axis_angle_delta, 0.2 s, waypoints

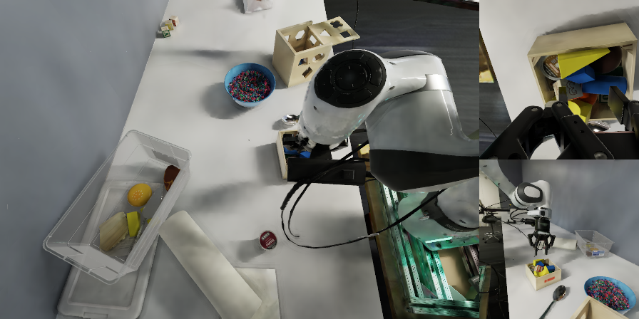R 114 372 121, 28 -14 -95, 5 99 -13, 48. Camera -180 526 627, 45 5 -89, 6 -100 -2

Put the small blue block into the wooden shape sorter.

position: 0.3 0.2 0.1; rotation: 0.10 -0.97 -0.22 1.3; gripper: 4.7
